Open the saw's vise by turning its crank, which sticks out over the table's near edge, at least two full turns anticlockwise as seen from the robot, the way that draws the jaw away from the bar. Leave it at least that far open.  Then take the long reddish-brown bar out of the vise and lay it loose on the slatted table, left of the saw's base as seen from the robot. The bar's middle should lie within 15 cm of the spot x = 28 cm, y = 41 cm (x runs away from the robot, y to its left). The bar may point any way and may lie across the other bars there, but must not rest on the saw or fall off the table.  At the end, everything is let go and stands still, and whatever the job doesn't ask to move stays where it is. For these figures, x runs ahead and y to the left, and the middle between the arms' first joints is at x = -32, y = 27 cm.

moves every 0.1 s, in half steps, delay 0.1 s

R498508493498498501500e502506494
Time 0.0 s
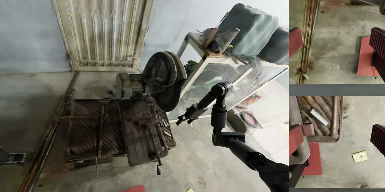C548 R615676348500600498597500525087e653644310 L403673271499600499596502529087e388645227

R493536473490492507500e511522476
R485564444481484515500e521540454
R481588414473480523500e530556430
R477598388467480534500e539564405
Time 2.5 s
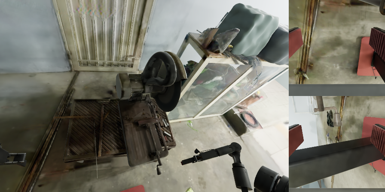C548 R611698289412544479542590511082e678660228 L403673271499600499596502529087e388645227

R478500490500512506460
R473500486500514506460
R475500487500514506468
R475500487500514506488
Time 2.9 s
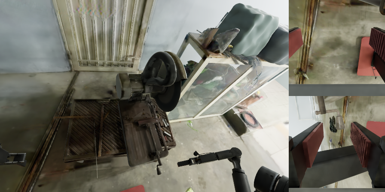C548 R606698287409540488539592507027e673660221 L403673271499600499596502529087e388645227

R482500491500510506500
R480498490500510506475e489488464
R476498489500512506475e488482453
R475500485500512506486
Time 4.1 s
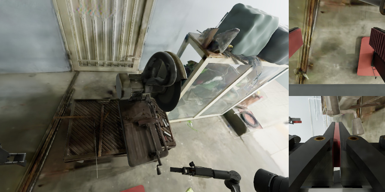C548 R592698280405528514528596501000e660649194 L403673271499600499596502529087e388645227

R482500484498508506500
R482500491499510504500
R476500491500512506500e494470469
R472500490500514508500e501464467
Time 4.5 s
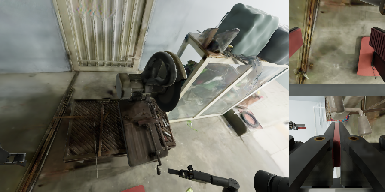C548 R587697278405523522524597499000e658643187 L403673271499600499596502529087e388645227

R473500486498514508500
R474500489500514506500
R481500493501510504500e507476483
R481500495498510506500e514476485
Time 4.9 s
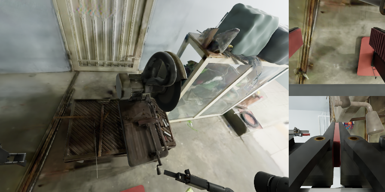C548 R582697276407519530519598499000e655638182 L403673271499600499596502529087e388645227

R476500491498510508500
R473500494500512508500
R472500496500514506500e506474485
R471502494498514506500e514474487
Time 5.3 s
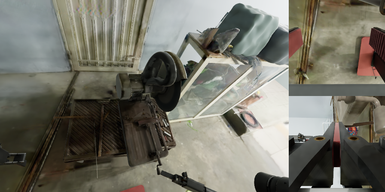C548 R577697276409514539515599498000e655634179 L403673271499600499596502529087e388645227

R479502492498508506500
R481500495498510506500
R475500499500512506500e502488494
R471500498500514508500e509490498
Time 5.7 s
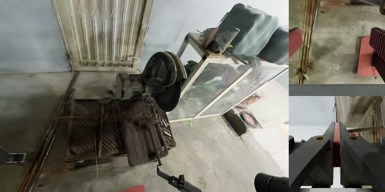C548 R573697275412511545511599498000e655631178 L403673271499600499596502529087e388645227

R470502496500512508500
R470502496498512508500
R478500498498510506500e512496503
R488512497e526506511
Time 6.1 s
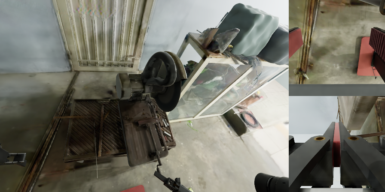C548 R568697275416507553506600497000e656630178 L403673271499600499596502529087e388645227

R493524496
R494528498
R494528498e527522522
R494530498e536522527
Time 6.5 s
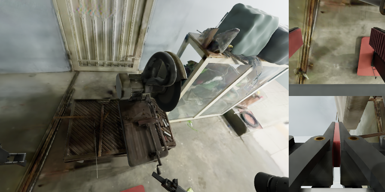C548 R567703275416507554506600497000e659633181 L403673271499600499596502529087e388645227

R495528496
R494520498
R504520501e529516523
R513522504e539516530
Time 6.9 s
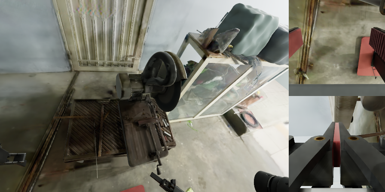C548 R566707275416507554506600497000e663636184 L403673271499600499596502529087e388645227

R515524504
R515524504
R515524504
R515524506
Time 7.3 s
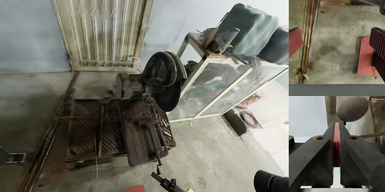C548 R570713276416507553506600496000e666640189 L403673271499600499596502529087e388645227

R511518505
R515512504
R523508506
R526506509
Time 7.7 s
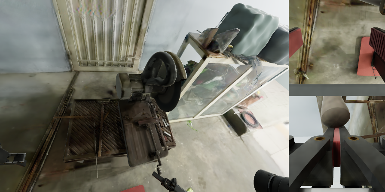C548 R574715277416507553506600496000e668641191 L403673271499600499596502529087e388645227

R526506509
R527508508
R529508508
R526508509
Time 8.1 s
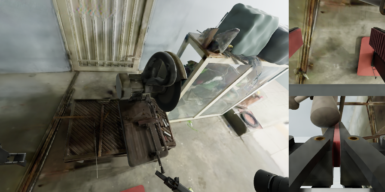C548 R578717278416507553506600496000e670642192 L403673271499600499596502529087e388645227

R526500509
R526492509
R527488508e500494492
R525488507e496494491
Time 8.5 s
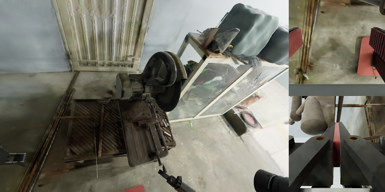C548 R584716280415508553506600495000e672641193 L403673271499600499596502529087e388645227

R525490507
R527488508
R525488507
R515492504
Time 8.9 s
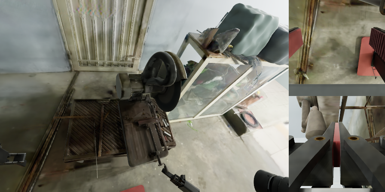C548 R589714282416508553506600496000e673640192 L403673271499600499596502529087e388645227

R512486503
R512478503e497488487
R513474504e496486484
R513474504
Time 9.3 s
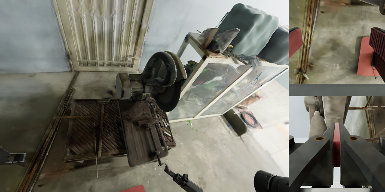C548 R592710282416508553506600496000e675637190 L403673271499600499596502529087e388645227

R513474504
R514474502
R512476501
R502478499
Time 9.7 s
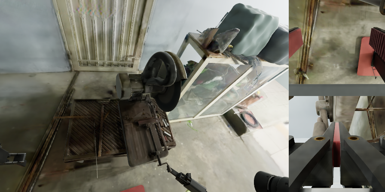C548 R594705283416507553506600496000e676634188 L403673271499600499596502529087e388645227

R494474498
R490472497
R491472495
R491470495
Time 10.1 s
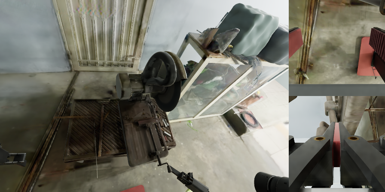C548 R593700283416508553506600496000e677630186 L403673271499600499596502529087e388645227

R493470496
R495480496
R487486494
R479488492
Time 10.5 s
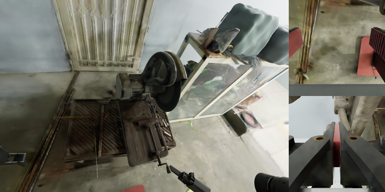C548 R592695282416507554506600496000e677627184 L403673271499600499596502529087e388645227

R476486491
R476486491
R476486491
R476486491
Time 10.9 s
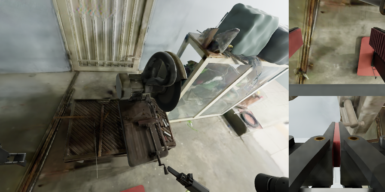C548 R587692281416507554506600496000e675625182 L403673271499600499596502529087e388645227

R479488492e512488501
R477494492e513494506
R474502489
R472504490
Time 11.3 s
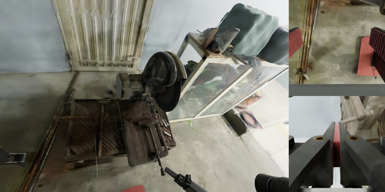C548 R582691279416507554506600496000e675624181 L403673271499600499596502529087e388645227

R472504490
R473504492e507504506
R473504492e510506509
R472504490
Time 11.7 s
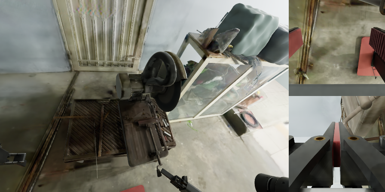C548 R576691277416507553506600497000e674624181 L403673271499600499596502529087e388645227

R481502493
R487510494
R483520493e503516511
R481522495e504518514
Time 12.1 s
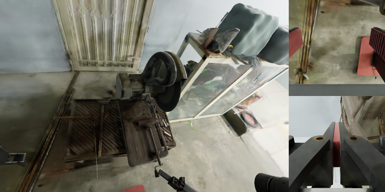C548 R572693276416507553506600497000e674626182 L403673271499600499596502529087e388645227

R479520494
R479520494
R479520492
R483518495
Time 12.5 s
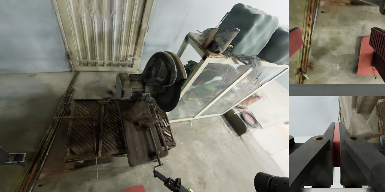C548 R568698275416507554506600496000e672630184 L403673271499600499596502529087e388645227

R490522497
R496528499e502520515
R498530499e501522517
R496528499
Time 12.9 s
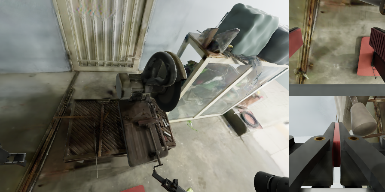C548 R567704274416507553506600496000e670634186 L403673271499600499596502529087e388645227

R498528499
R500528500
R500522500
R505518504
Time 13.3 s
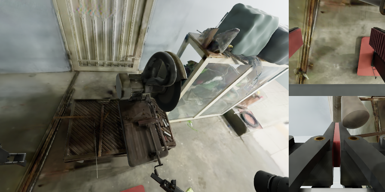C548 R567708274415507553506600496000e670637188 L403673271499600499596502529087e388645227

R515520506
R519522507
R519522505
R519522505
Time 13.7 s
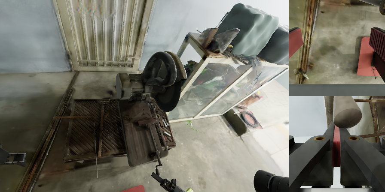C548 R570713275416507553506600496000e669640190 L403673271499600499596502529087e388645227

R519522507e490514507
R513516506e487510503
R519510505
R525504507
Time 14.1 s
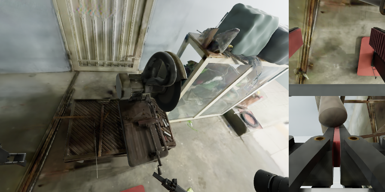C548 R574716276416507553506600496000e670641192 L403673271499600499596502529087e388645227

R526504509
R528504510
R528504510e498502501
R529504508e494504498
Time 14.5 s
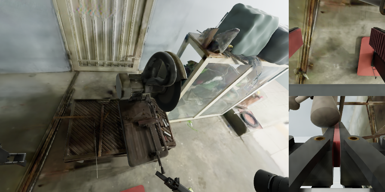C548 R579716278415507553506600496000e671641192 L403673271499600499596502529087e388645227

R529504508
R526496509
R525490507
R525486507
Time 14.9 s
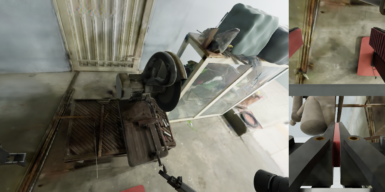C548 R584716279416507553506600496000e672641193 L403673271499600499596502529087e388645227

R525484507
R525486507e500492492
R523486506e496494491
R523486506
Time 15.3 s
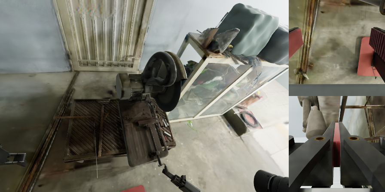C548 R590714281415508553506600496000e674639192 L403673271499600499596502529087e388645227

R515490504
R510486503
R508476502
R510472503
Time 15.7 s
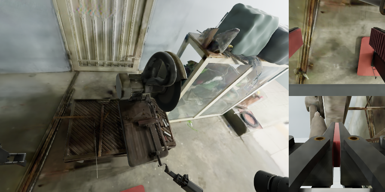C548 R592710282416508553506600496000e675637190 L403673271499600499596502529087e388645227

R510472501
R510472501e498484485
R510472501e496484484
R508478502
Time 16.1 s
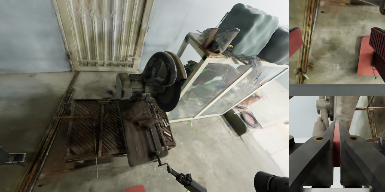C548 R594705282416508553506600496000e676633188 L403673271499600499596502529087e388645227

R498478499
R491476495
R489472495
R489472495
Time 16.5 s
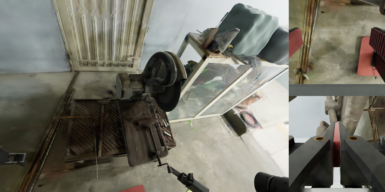C548 R594700282416508553506600496000e676630185 L403673271499600499596502529087e388645227

R487474494
R487474494
R491480495
R487486494
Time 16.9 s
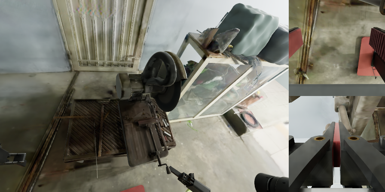C548 R591694281416507554506600496000e675626182 L403673271499600499596502529087e388645227

R477488492
R474490491
R473490492e508490500
R476490491e512490501
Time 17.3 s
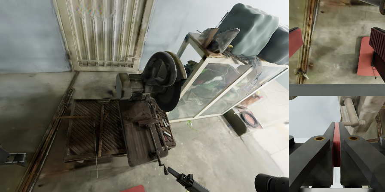C548 R586692280416507554506600496000e674625181 L403673271499600499596502529087e388645227

R474488489
R476490491
R476498491
R474504491e507502506
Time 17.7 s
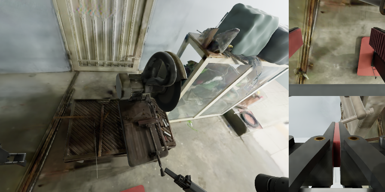C548 R581691278416507554506600496000e675624181 L403673271499600499596502529087e388645227

R473506492e510504509
R472506490
R474508491
R474508491
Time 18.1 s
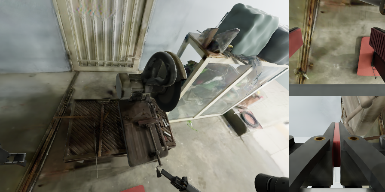C548 R576691276416507553506600496000e675624181 L403673271499600499596502529087e388645227

R473508492e504508507
R483506495e513506512
R485510494
R485520494
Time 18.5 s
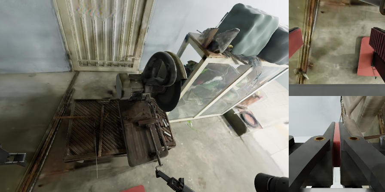C548 R572693275416507553506600496000e674626182 L403673271499600499596502529087e388645227

R483524495
R483522495
R483522495
R483522495e498520514
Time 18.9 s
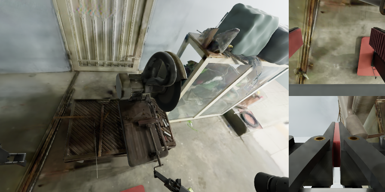C548 R568699274416507554506600496000e672630184 L403673271499600499596502529087e388645227

R485520496e501518513
R492522498
R500528500
R502530501
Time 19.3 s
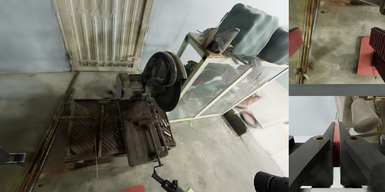C548 R567703273415507553506600496000e671633186 L403673271499600499596502529087e388645227

R504528501
R502528501
R502530501
R501522502
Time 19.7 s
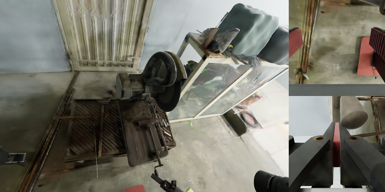C548 R567710273415507553506600496000e670637188 L403673271499600499596502529087e388645227

R509516505
R517516505
R523518508
R523518508
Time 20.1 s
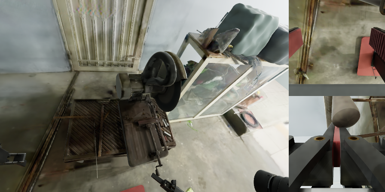C548 R570713274416507553506600496000e669639190 L403673271499600499596502529087e388645227

R521520506e492512506
R521520506e488512505
R517516507
R521508508
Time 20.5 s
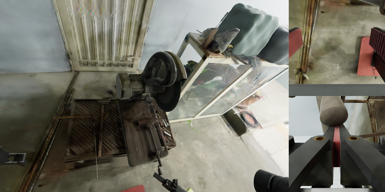C548 R575716276416507553506600496000e670641192 L403673271499600499596502529087e388645227

R525502507
R528500510
R528500510
R529500508e497500497
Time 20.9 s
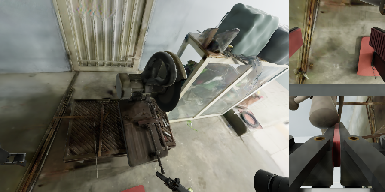C548 R579716277415507553506600496000e671641192 L403673271499600499596502529087e388645227

R529500508e493502496
R528502510
R517502507
R515494504
